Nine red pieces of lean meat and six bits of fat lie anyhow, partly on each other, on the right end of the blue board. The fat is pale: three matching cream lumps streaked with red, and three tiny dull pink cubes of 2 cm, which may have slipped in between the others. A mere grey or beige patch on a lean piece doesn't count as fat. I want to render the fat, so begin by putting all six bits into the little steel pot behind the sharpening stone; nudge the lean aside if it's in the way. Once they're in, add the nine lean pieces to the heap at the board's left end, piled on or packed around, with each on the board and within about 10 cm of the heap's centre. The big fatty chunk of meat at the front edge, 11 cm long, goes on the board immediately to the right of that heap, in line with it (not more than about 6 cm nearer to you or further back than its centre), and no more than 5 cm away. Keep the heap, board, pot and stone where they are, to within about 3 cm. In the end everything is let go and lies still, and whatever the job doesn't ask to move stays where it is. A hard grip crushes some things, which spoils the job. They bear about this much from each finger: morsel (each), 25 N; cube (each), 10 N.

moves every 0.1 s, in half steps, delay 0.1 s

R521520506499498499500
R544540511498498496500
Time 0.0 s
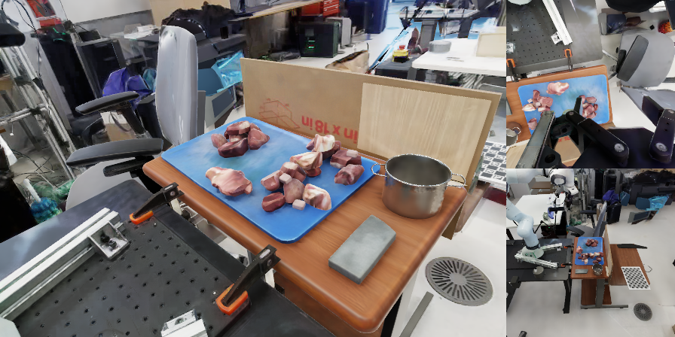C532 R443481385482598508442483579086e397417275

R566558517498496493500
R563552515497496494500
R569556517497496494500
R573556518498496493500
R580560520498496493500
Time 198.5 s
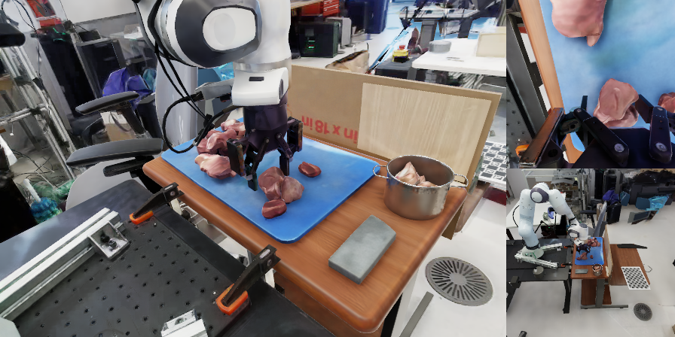C532 R499583367497600498581504558071e441430323

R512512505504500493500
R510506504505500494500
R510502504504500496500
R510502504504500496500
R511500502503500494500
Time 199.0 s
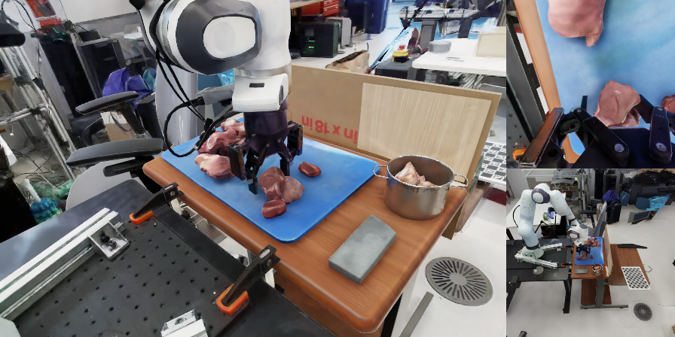C532 R499585367497600499582503558071e442431325

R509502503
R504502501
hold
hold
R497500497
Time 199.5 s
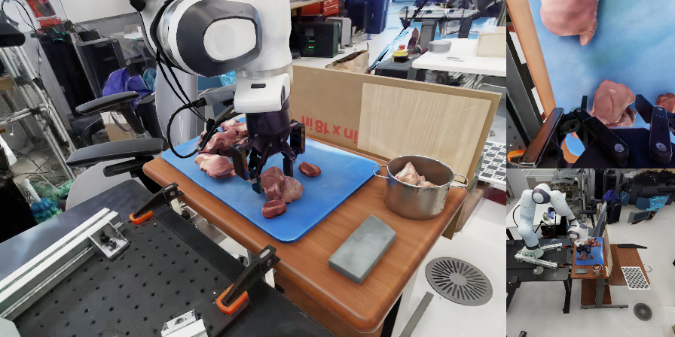C532 R501585368499600500582501558071e442431325

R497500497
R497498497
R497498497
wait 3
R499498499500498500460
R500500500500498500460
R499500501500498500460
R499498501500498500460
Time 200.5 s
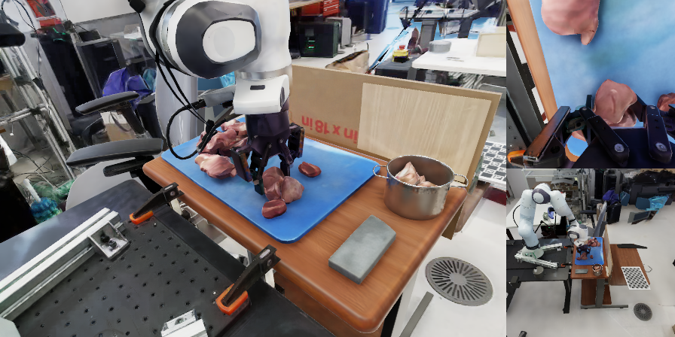C532 R500585367499600500582501558056e442431325

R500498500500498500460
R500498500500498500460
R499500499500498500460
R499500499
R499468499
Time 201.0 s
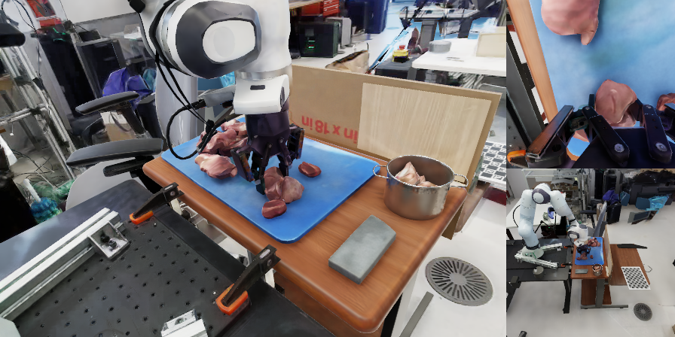C532 R501585367499600500581501558052e442431325

R499438499
R499418501500488500490
R493408502500478503490
R489416506499466504490
R486430509499456504490
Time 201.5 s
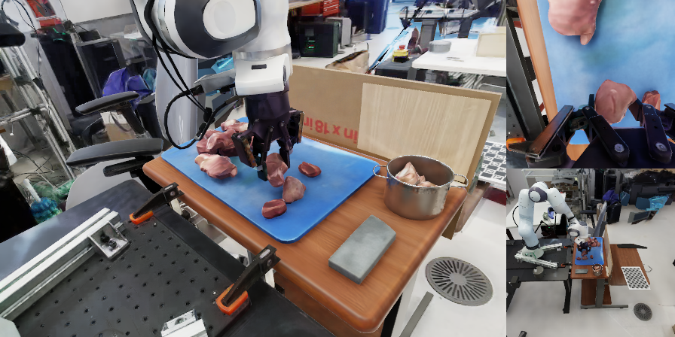C532 R502577369501600501576498565052e439428321

R486446515496452504490
R487456520496450504490
R487462526496448504490
R491462530496446504490
R494462533496446504490
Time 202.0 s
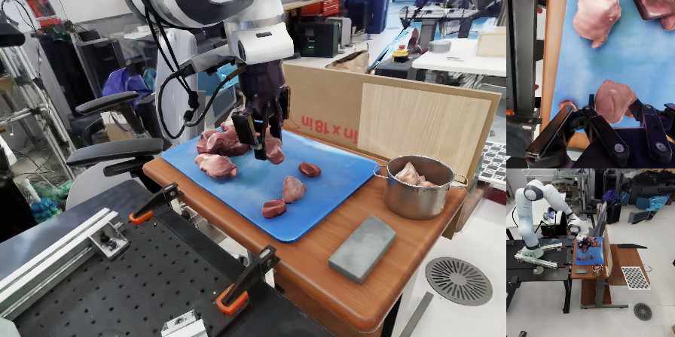C532 R500569374501600501552498585052e436424316

R498462534496446504490
R500460535496448504490
R501458537496448504490
R500438562496448504490
R498420585496448504490
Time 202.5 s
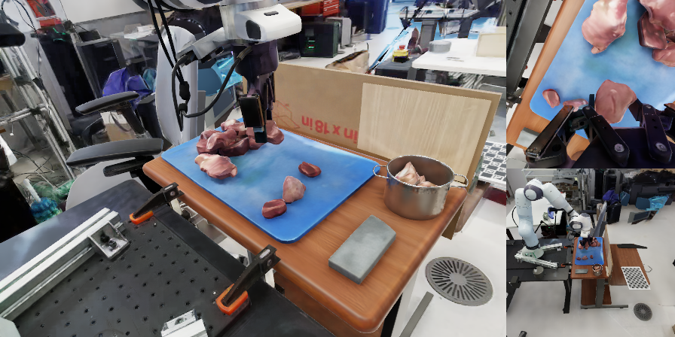C532 R499564381501600501520499598052e434424316

R496404608496448502490
R495398618496448502490
R498422588494462503490
R502450554494478503490
R506478520494490503490
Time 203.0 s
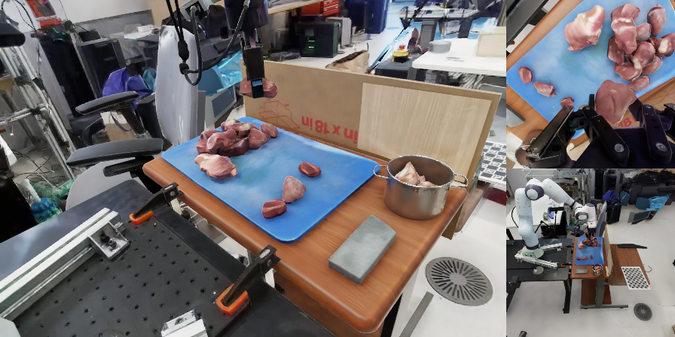C532 R497549400501600502490498599052e433424317

R509496503494496503490
R507502498493498505490
R507502498493500505490
R507502498494500503490
R508500500494500503490
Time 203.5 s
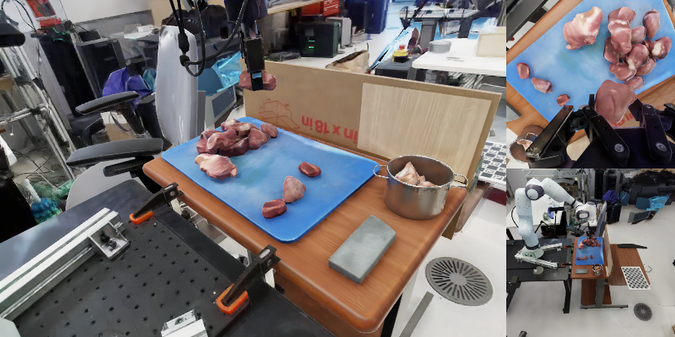C532 R496547402501600502487498599051e433424317

R510500501
R510500501
R507502501
hold
hold
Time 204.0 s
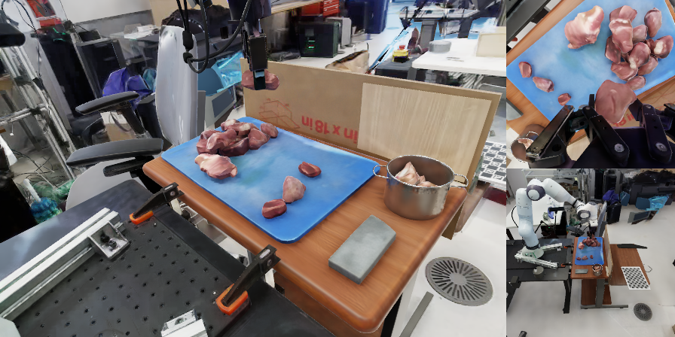C532 R498547402499600500487500599051e434425319

hold
R499498499
R499496499
R499496499
R497496500
R496498499
R497498497
R497498497
R474504517500496500490
R452510534500492500490
R439514545500488500490
R428524554500488500490
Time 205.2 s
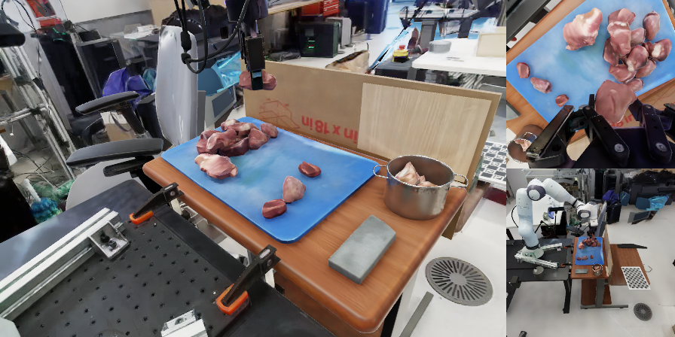C532 R495548404499600499484500599051e433425320

R429534557500488500490
R433540555501490499490
R437548559501490499490
R440552565503490497490
R451550561503490497490
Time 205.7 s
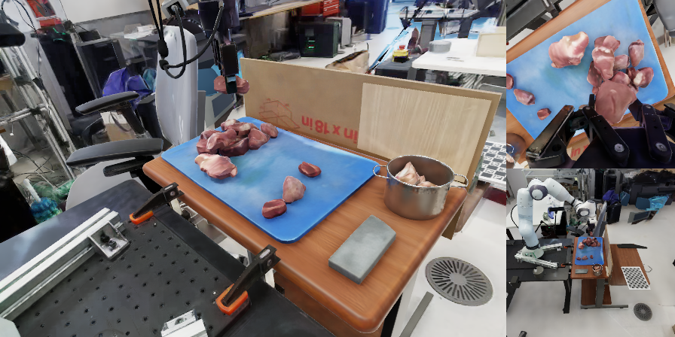C532 R481552412498600498474501596051e431427323

R454560561504490496490
R457566561504490496490
R471556549506494497490
R476560543504496498490
R484560537504496498490
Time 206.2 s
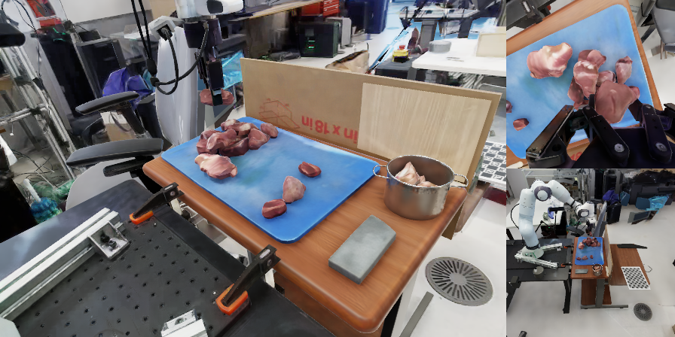C532 R471560420499600497465502594051e431430330

R490554532504496498490
R493554529504498498490
R497550524
R501546523506498497490
R502540521506498497490
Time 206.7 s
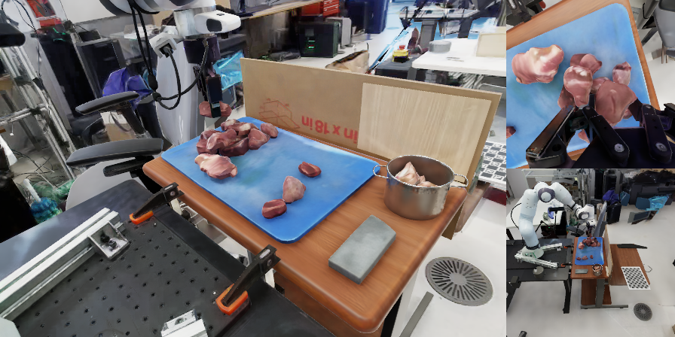C532 R469568422499600497463502593051e432434334

R501536520506498497490
R499532518
R499532518
R499530518
R499528518
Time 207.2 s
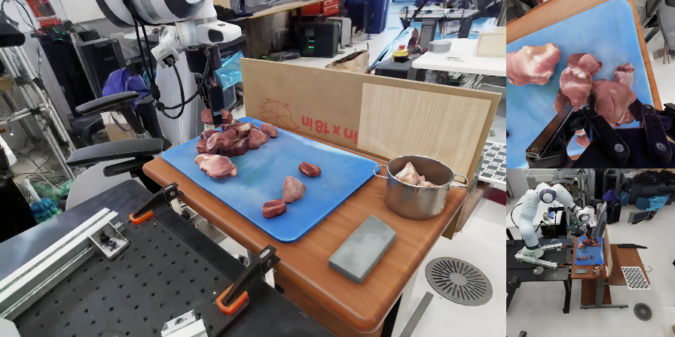C532 R469573422499600497462503592051e433436337

R499522518
R499516518
R501514517
R501514517
R501514514
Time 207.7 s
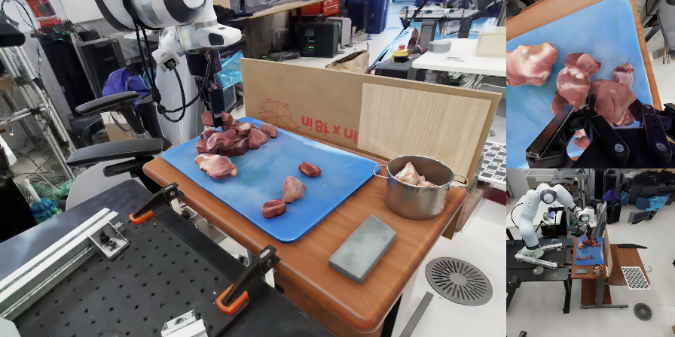C532 R469574423500600498461502592051e433437338

R500512508
R500510506
R501508501
R503506500
R503506497
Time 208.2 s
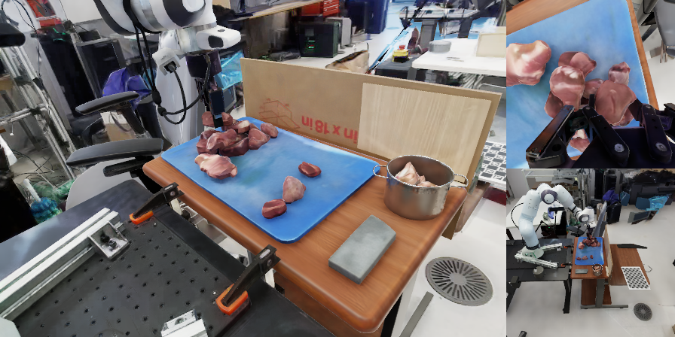C532 R469575425500600499462501592051e434438338

R503504497
R503504497
R503504497
R503504497
R503504497
R503504497
R503502497
R503502497
R503502497
R503502497500500500514
R503500497500500500512
R503468497500500500512
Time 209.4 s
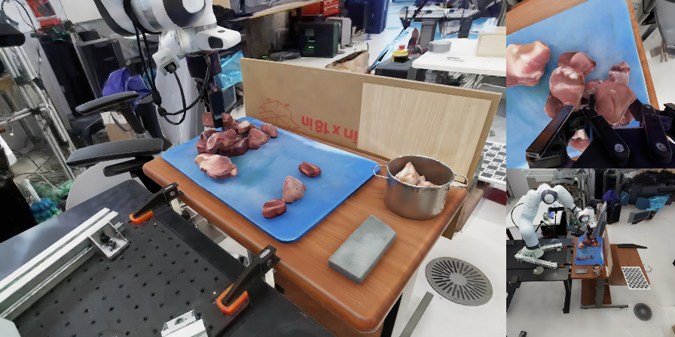C532 R469576425500600499462501592053e434438339

R501434499500500500507
R501420499500496500500
R500414492499492501500
R504420469497484503500
R511428450496476502500
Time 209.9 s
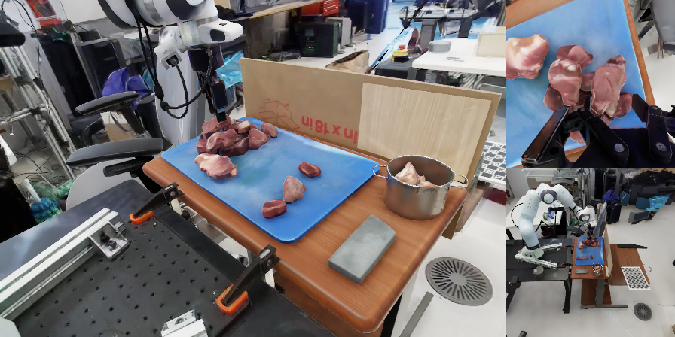C532 R471571426501600501461499592063e434437337

R523442426494468503500
R529452404494462503500
R527458400496462504500
R529460396497460503500
R527464397499456501500
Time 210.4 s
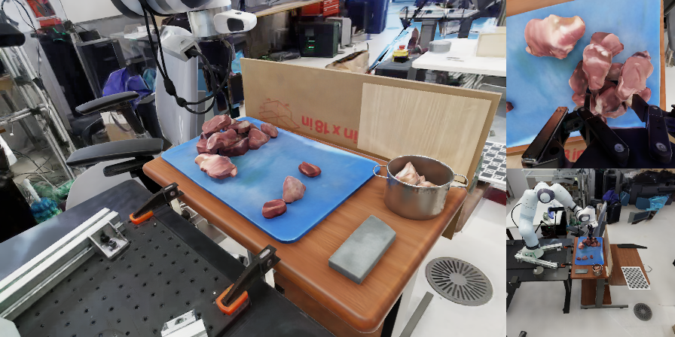C532 R479568417501600500446501584063e436433332

R522466406500458503500
R523468407501458501500
R526470407501456501500
R525470411503458500500
R528470411503458500500
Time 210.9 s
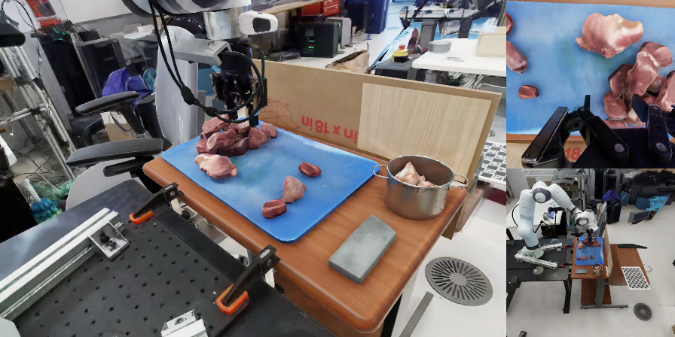C532 R490568400500600498426501567063e438429324

R529470410503456500500
R525470414503458500500
R526472413503460500500
R526472413503460500500
R528472414503462500500
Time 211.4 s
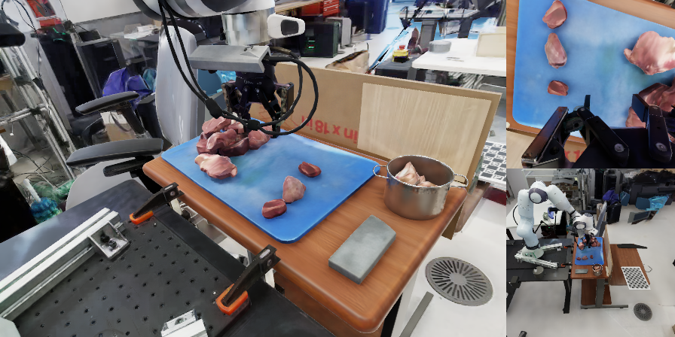C532 R499569387500600498413501550063e440428319

R520472428503470500500
R515470437503472500500
R509470446503476500500
R505470453503478500500
R503470456503480500500
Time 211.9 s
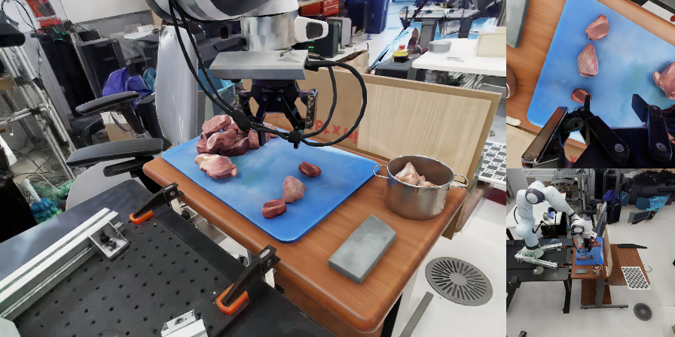C532 R506569375500600498406501534063e442427315

R500472462503484500500
R497472468503486500500
R495470473504488498500
R493470475506488500500
R493470475506488500500
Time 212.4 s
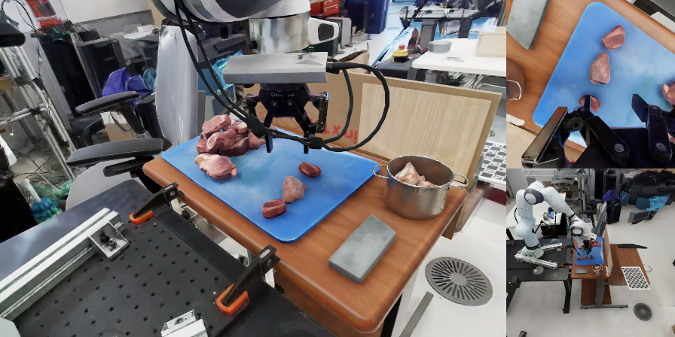C532 R509569370500600498404501527063e443426313

R493470475504490501500
R491470478504492501500
R487470485504494501500
R483470489
R480470492
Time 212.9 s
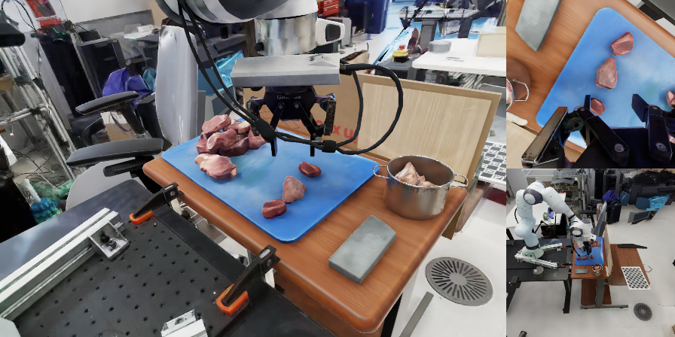C532 R511569367500600498403501523063e444426312

R479470494
R479470494
R483470495
R489474498
R493480499
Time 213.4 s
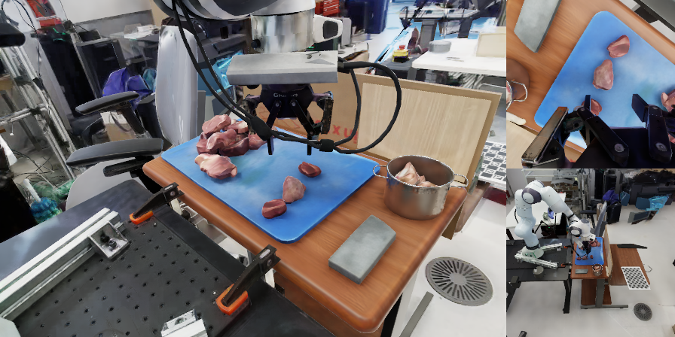C532 R509567366500600499402500522063e442425310

R494490500
hold
R497506503
R500506503
R502506504
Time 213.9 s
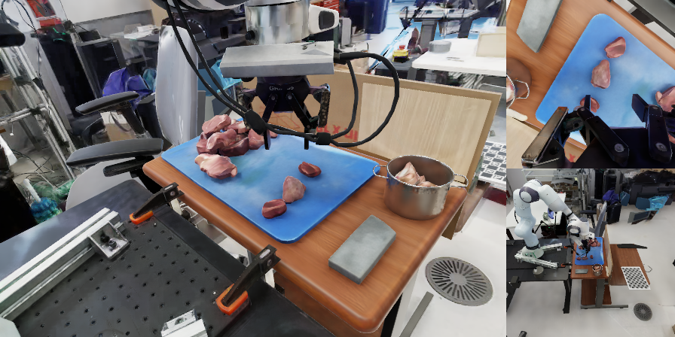C532 R508565366501600500402501521063e439423309

R503506503
R503506503
R504506504
R504504504
R506504505
R506504505
